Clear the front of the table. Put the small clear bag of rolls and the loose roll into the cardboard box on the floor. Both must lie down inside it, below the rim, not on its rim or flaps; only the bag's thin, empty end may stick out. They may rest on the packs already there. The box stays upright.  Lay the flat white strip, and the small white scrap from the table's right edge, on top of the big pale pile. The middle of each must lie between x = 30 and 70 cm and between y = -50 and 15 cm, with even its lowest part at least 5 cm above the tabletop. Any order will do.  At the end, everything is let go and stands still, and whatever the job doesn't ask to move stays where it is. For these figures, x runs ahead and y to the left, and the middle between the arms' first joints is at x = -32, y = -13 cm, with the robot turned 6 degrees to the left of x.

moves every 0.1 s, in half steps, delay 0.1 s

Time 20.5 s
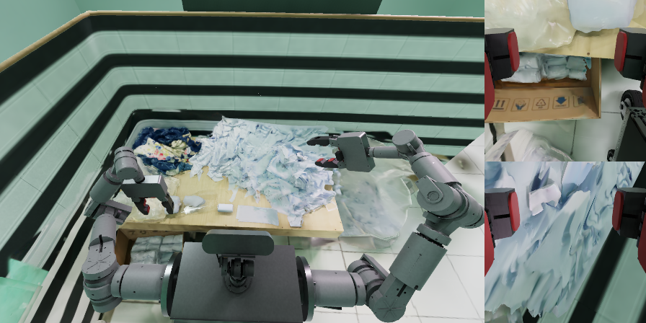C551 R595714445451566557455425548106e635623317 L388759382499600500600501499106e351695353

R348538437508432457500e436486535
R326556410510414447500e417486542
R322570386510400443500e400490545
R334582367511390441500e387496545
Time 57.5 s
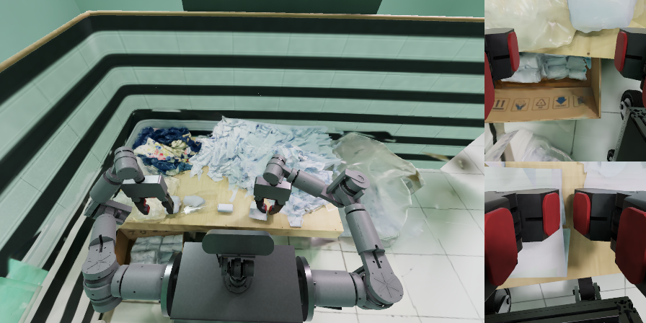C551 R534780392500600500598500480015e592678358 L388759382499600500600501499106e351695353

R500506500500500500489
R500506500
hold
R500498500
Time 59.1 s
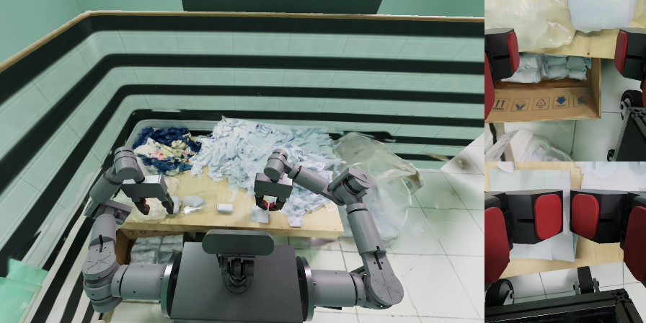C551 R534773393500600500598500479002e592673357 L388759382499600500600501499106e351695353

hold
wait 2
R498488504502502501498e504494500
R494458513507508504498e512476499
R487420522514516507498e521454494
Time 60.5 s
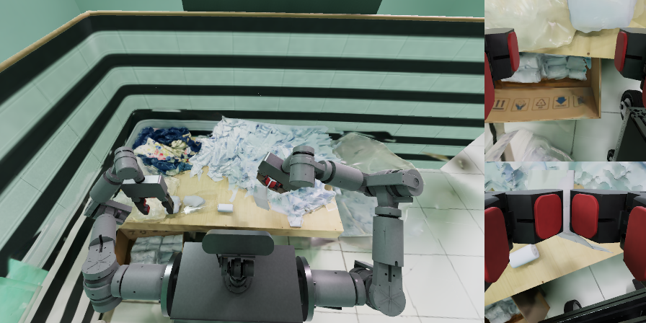C551 R530717398489592538584529453002e604642347 L388759382499600500600501499106e351695353

R506452492510510507498e515472478
R504482497e504488491
R501496498
hold
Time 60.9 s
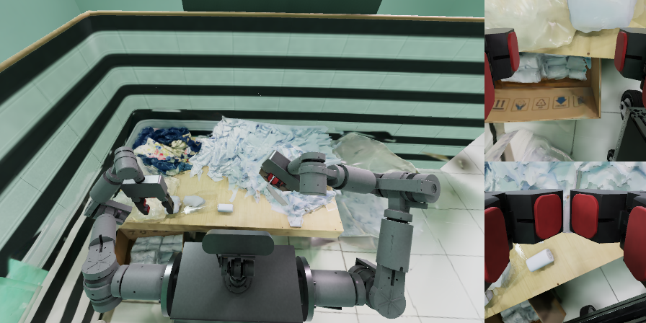C551 R531708396488589544579535451002e608636343 L388759382499600500600501499106e351695353

hold
hold
hold
hold
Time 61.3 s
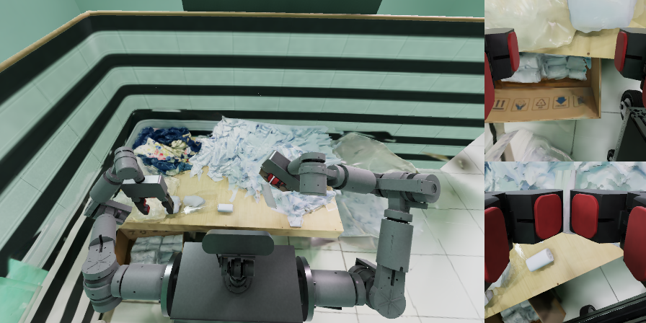C551 R531708396488589544579535450002e608636343 L388759382499600500600501499106e351695353

hold
hold
hold
hold
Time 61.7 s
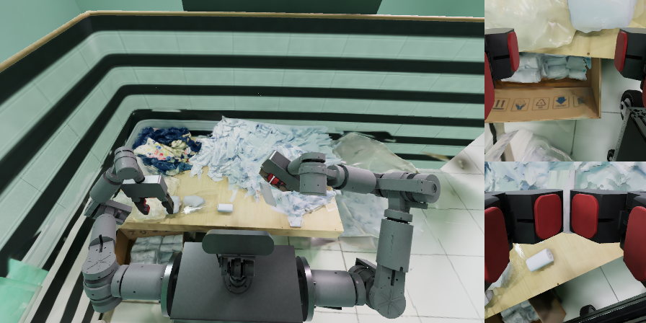C551 R531708396488589544579535450002e608636343 L388759382499600500600501499106e351695353

hold
hold
hold
R490500511501502503498e495502502
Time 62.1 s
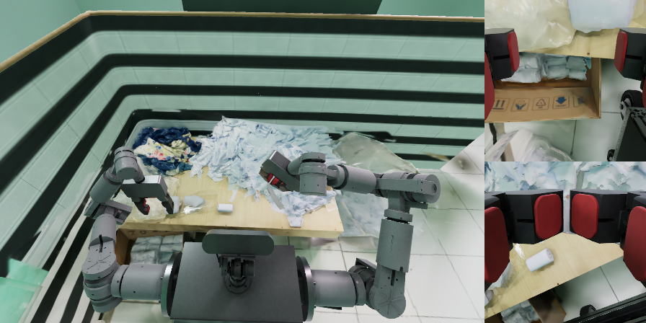C551 R531708396488589544579535450002e607636343 L388759382499600500600501499106e351695353

R465500541501510512498e488508507
R436498585503522526498e480516514
R418496627507530535498e472526520
R420492668514538540498e466532524
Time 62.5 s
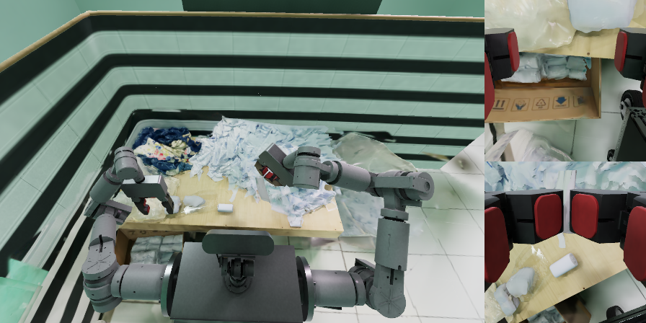C551 R523708409482586547568545443002e605638345 L388759382499600500600501499106e351695353

R431486700520540541498e461538525
R452478715524538536498e459540524
R475470715529534532498e456540521
R493464701533530527498e462540519
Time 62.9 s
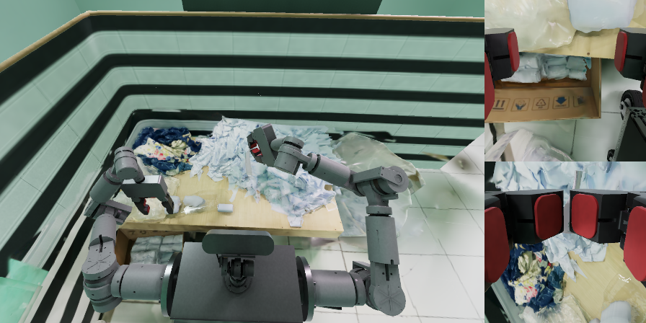C551 R511704450475572565534569437002e597646350 L388759382499600500600501499106e351695353

R504460673532524520498e465538516
R506460637529516514498e468534511
R506468597522510509498e479526507
R504480555513504504498e488514505
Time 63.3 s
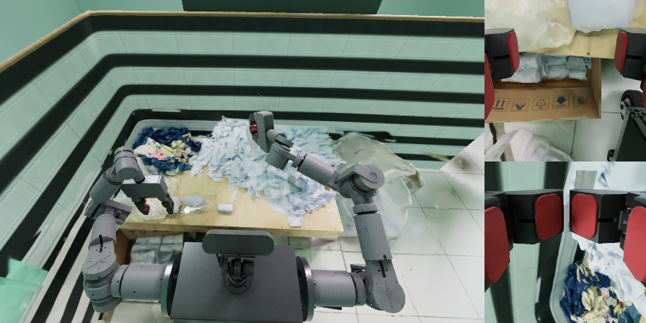C551 R512696484479552582514585449002e590653353 L388759382499600500600501499106e351695353

R499492520e497506501
R500498504
hold
hold
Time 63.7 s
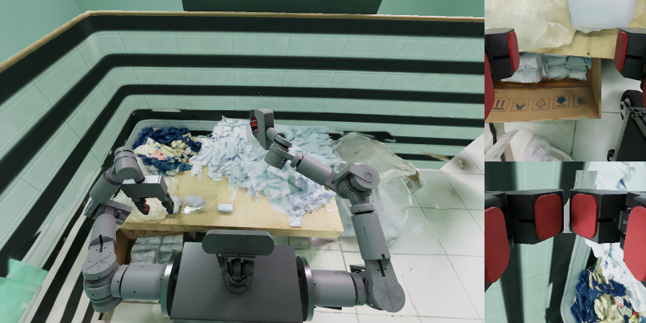C551 R512695488479549585512587453002e589654353 L388759382499600500600501499106e351695353

hold
hold
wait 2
R500510500
R500522500
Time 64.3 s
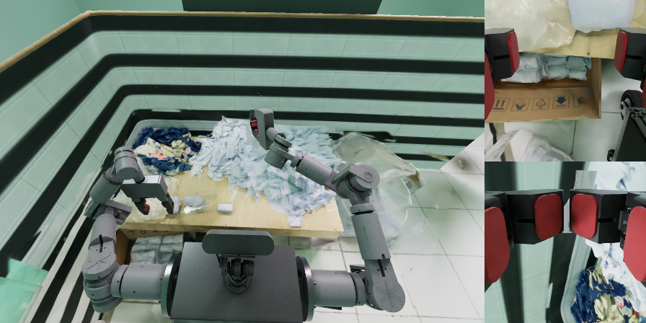C551 R512695488479549585512587453002e589655353 L388759382499600500600501499106e351695353

R501528498
R503528499
R504528500
R502528501498500499498
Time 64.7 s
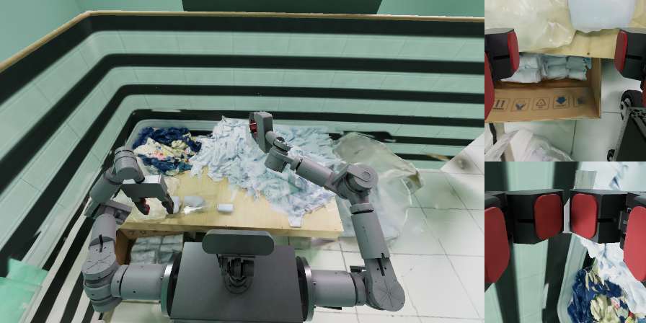C551 R512700488479549585512587453002e590657354 L388759382499600500600501499106e351695353

R504526500
R508526497
R511526496
R511526496498500499498
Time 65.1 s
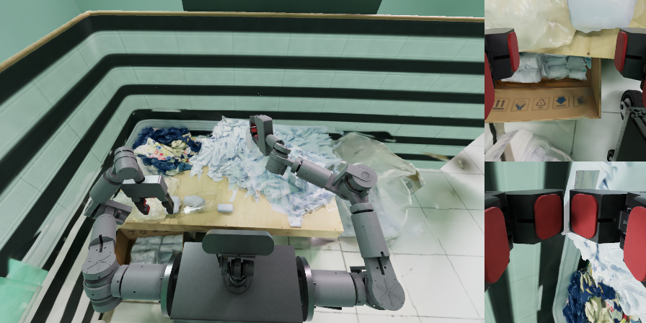C551 R513706488479549584513587452002e592659355 L388759382499600500600501499106e351695353

R511526496
R511526496
R511526496
R511526496498500499498
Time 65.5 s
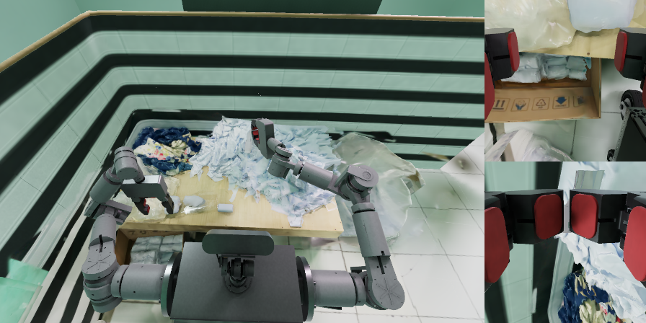C551 R515711487479550584513587452002e595661355 L388759382499600500600501499106e351695353

R511526496
R510526498
R510526498
R511526496497502501498
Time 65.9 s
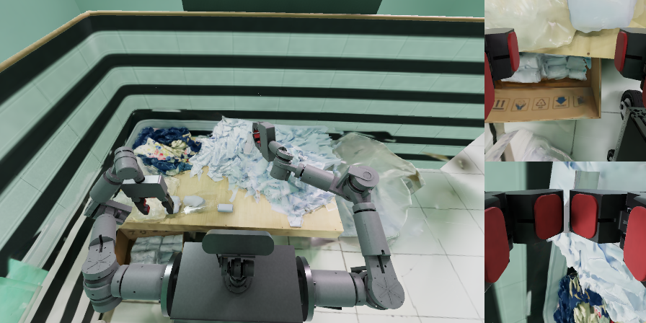C551 R517716486479551584513586451002e597663356 L388759382499600500600501499106e351695353

R511524496
R509526495
R511526496
R511526496
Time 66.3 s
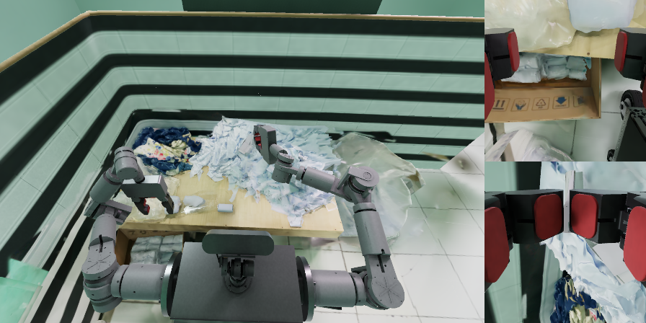C551 R519721486480552583513586450002e599665356 L388759382499600500600501499106e351695353

R511526496498500499498
R511526496
R505512498498500499514
R502500501500500500513
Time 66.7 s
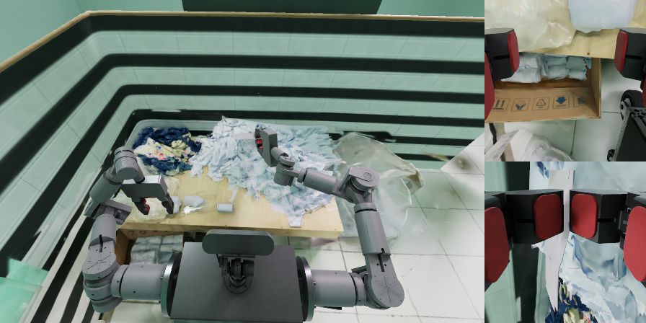C551 R521727485480553583513585449002e601667356 L388759382499600500600501499106e351695353

R498494499500500500533
R501492498500500500525
R502488496500500500523
R502486496500500500532
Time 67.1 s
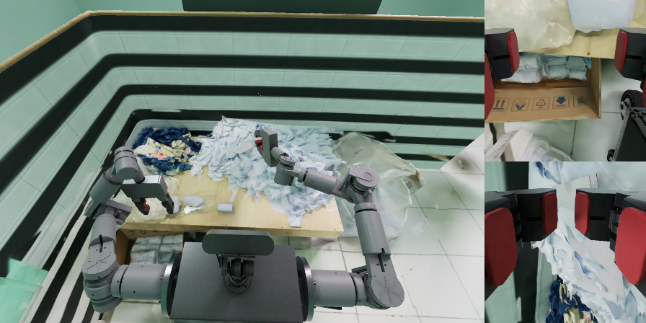C551 R521726485479553583512585449041e602667356 L388759382499600500600501499106e351695353

R503484495500500500524
R504484493500500500522
R502484492500500500526
R502482492500500500520
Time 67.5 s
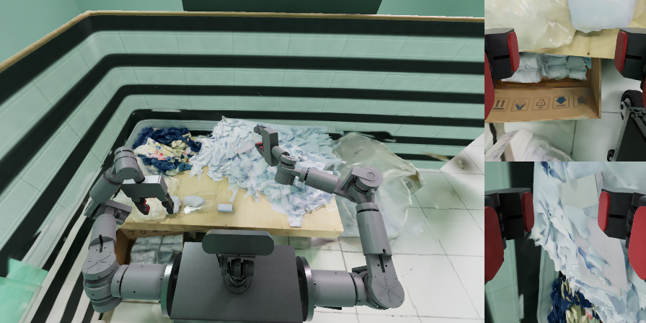C551 R521723483479553583512585449085e602665356 L388759382499600500600501499106e351695353

R503480488500500500519
R504478487500500500509
R504480482498500499500
R505482480
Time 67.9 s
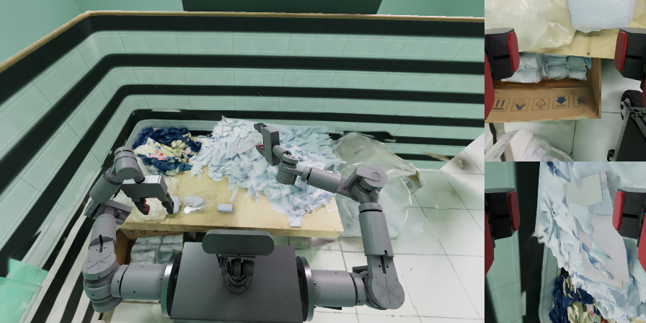C551 R521719481479553582513585449106e604662355 L388759382499600500600501499106e351695353

R507482481496500498500
R507482481
R506482478496500498500
R506484478494500499500
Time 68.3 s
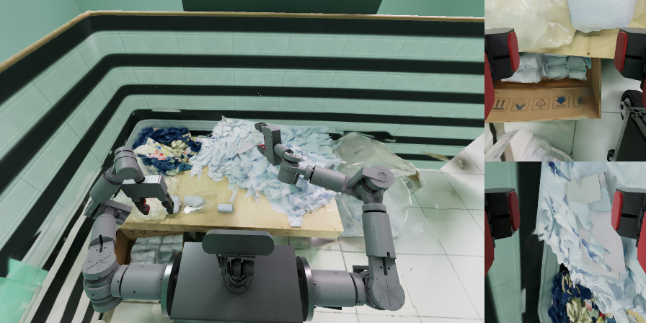C551 R523715477480555581513584447106e605658354 L388759382499600500600501499106e351695353

R506482478
R506484478496500498500
R506484478
R505482480496500500500
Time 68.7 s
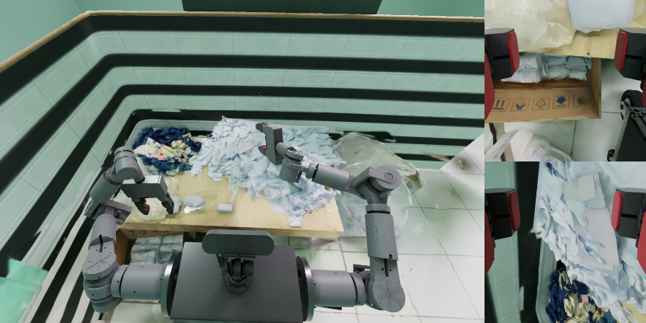C551 R524711472480557579514582444106e606654352 L388759382499600500600501499106e351695353

R507482481
R506484478496500498500
R504492487
R500498496
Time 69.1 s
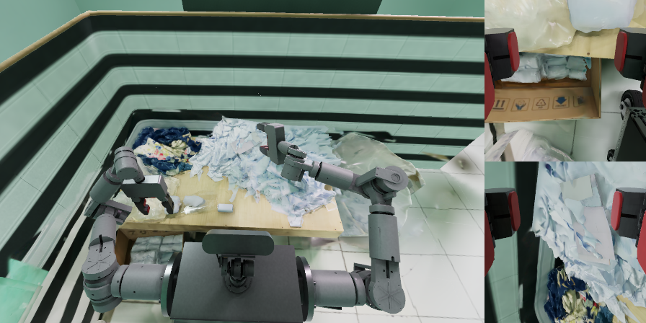C551 R525708468481559578514581442106e608651351 L388759382499600500600501499106e351695353

hold
hold
hold
R520498501498502499500e508496497
R570490499495506496500e532488489
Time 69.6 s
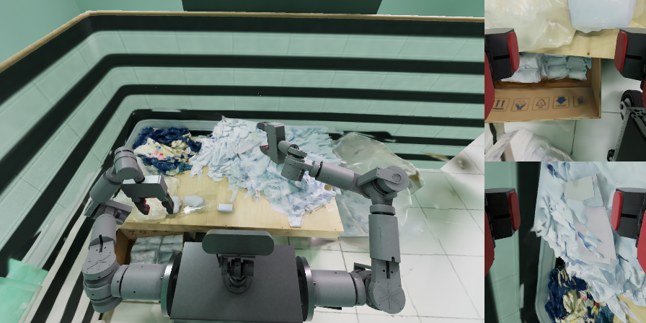C551 R525707468481560578515580442106e609650350 L388759382499600500600501499106e351695353

R633484492490510493500e563480475
R689476479487514491500e592474458
R715474452485514490500e609472442
R721476421481510493500e619476425
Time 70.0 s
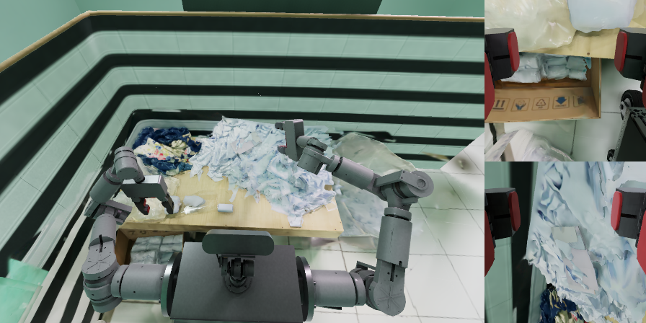C551 R555704465490566574515575435106e622646344 L388759382499600500600501499106e351695353

R708480395478506496500e619486411
R684486374478500500500e613496402
R647492363480494504500e603508399
R612496363484490505500e587518405
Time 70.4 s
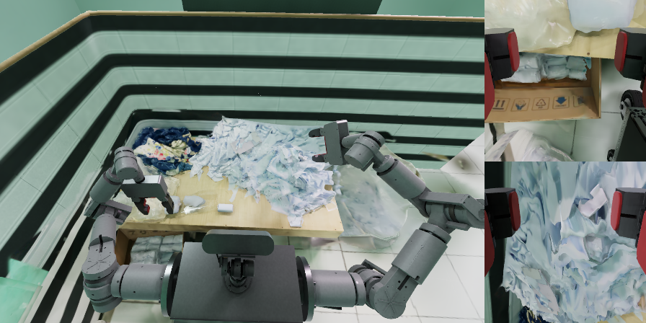C551 R596701442493577563516564424106e645644326 L388759382499600500600501499106e351695353

R578500378487488505500e566522419
R550500407491490505500e546520438
R528502443496494503500e526514461
R509502478e510506485
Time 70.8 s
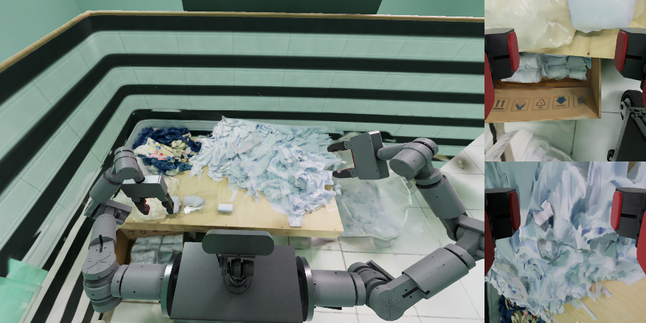C551 R612701419487582556519557420106e658648311 L388759382499600500600501499106e351695353

R500498496
hold
hold
hold
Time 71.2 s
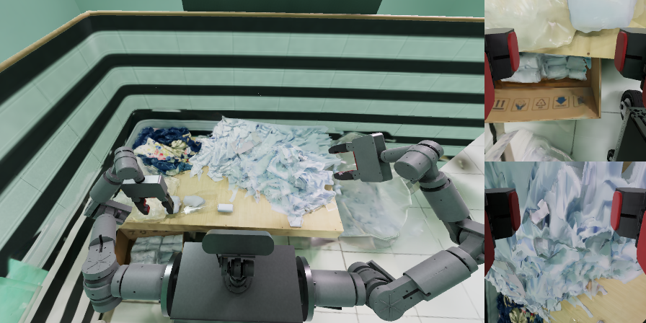C551 R612701418486582556520557421106e660649309 L388759382499600500600501499106e351695353

hold
L505498503501504498500e500498500
L526494511504514493500e500496500
L550490520506526487500e501492503
L571484528509536482500e501488503
L588474534511542477500e501486503
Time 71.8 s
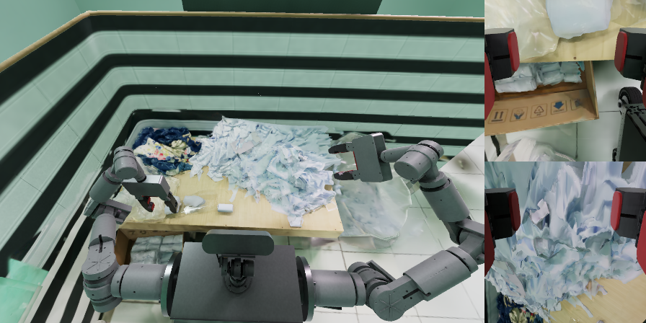C551 R612701418486582556520557421106e660649309 L396758385506600502599495485106e351694353

L598466537514548476500e501484503
L602460537519550476500e503484504
L599456535520548477500e501486503
L591454532521544479500e501486503
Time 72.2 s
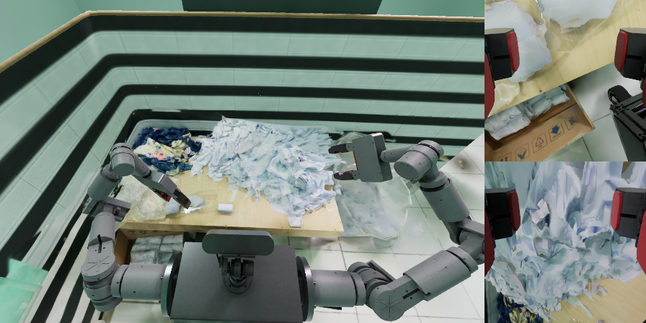C551 R612701418486582556520557421106e660649309 L415751392524597508585483451106e351691354

L579456525520538483500e501486503
L560464518515528487500e501490503
L535476510511516492500e500494500
L513490504504506497500e500498500
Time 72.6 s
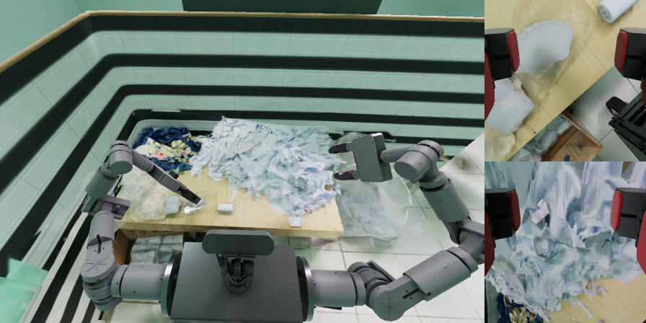C551 R612701418486582556520557421106e660649309 L430743397537592513569482430106e352689354

hold
hold
hold
hold
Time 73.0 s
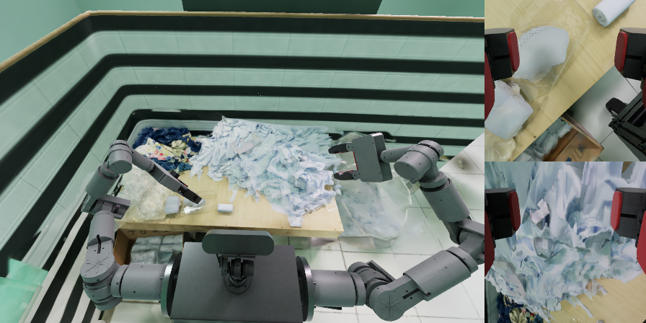C551 R612701418486582556520557421106e660649309 L431742397538592513567482428106e352689354

L506502501502504501500e504502502
L523506503502514501500e519506511
L547512505504526500500e539510521
L569518505508536502500e557512528
L583522503509546504500e574510534
